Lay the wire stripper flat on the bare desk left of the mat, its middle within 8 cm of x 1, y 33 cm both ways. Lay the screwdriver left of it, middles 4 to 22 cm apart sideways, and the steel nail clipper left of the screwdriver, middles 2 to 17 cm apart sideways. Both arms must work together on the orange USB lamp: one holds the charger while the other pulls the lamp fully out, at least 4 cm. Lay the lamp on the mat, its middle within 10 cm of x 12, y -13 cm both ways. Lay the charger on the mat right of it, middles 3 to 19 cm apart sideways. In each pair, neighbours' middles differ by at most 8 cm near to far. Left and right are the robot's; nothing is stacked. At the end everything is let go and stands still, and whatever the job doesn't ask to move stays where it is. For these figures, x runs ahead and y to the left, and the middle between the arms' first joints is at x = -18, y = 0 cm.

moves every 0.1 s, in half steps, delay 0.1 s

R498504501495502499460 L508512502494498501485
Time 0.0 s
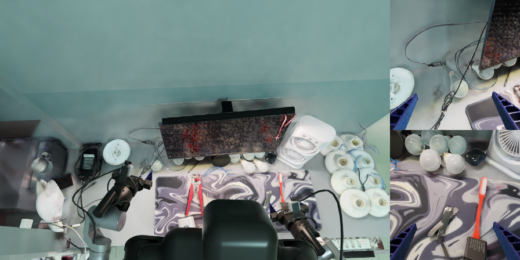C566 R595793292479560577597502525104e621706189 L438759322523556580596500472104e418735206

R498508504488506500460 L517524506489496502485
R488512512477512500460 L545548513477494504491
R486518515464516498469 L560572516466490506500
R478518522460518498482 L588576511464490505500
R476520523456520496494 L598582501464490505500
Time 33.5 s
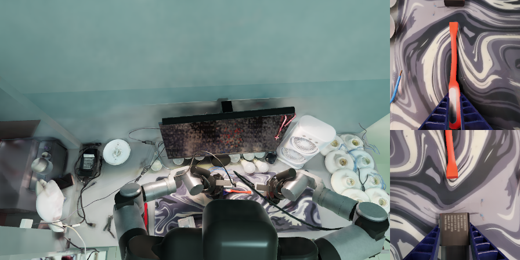C566 R582813302471596504514500599037e633703259 L539814305568573496494500400015e439734281

L491498501
hold
hold
hold
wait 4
R500500500500500500522 L500500500500500500529
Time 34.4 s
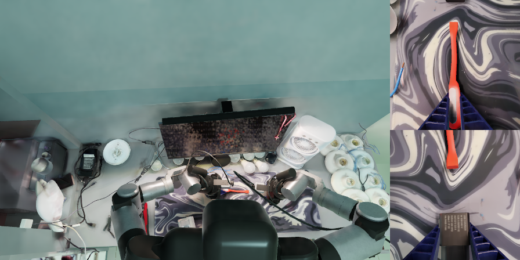C566 R582813302471596504514500599037e633703259 L537813306568573496494501400015e437733281

R500500500500500500522 L500500500500500500529
R503484498500500500519 L494482501500500500522
R506468499 L485466502
R512440500 L469442502
R517422497 L457426497
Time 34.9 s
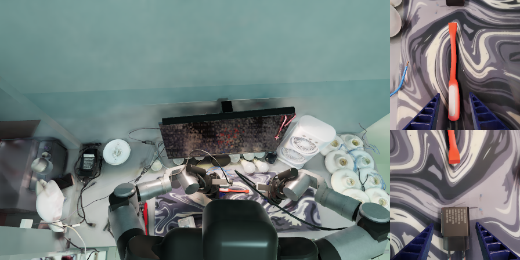C566 R583808301471596503514501599058e634699258 L534809306568573496495500400042e433731280

R538420490 L443420489
R552424481 L435422480
R547446485 L448446482
R529466490 L468466484e466482481
R510486494 L485484490e486498487
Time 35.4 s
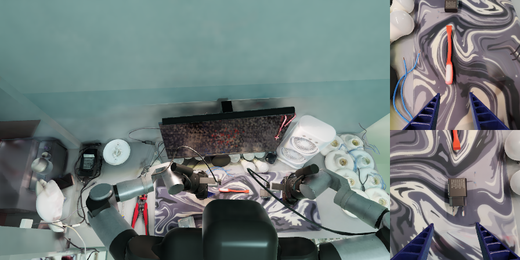C566 R594791298471596504514500599058e638683250 L520791303568573497494501400042e418720278

R502494499 L495496496
R495498499 L499500498
R495498499
R497500499
hold
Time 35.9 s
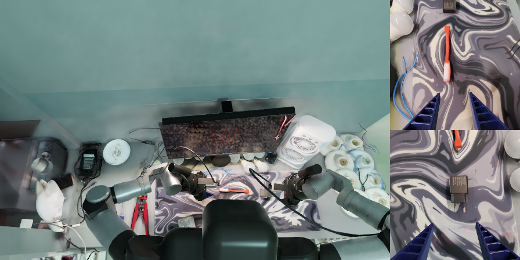C566 R595790298471596504514500599058e638682249 L520791302568573497494501400042e416720277

hold
hold
hold
hold
hold
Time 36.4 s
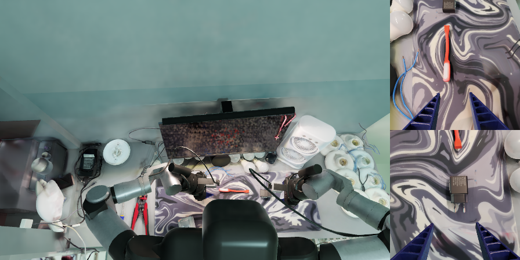C566 R594790298471596504514500599058e638682249 L520791302568573496494501400042e416720277

hold
hold
hold
hold
hold
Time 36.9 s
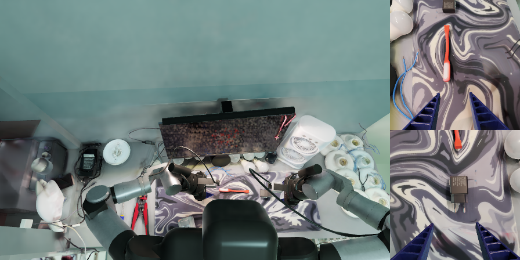C566 R594790298471596504514500599058e638682249 L520791302568573496494501400042e416720277

done
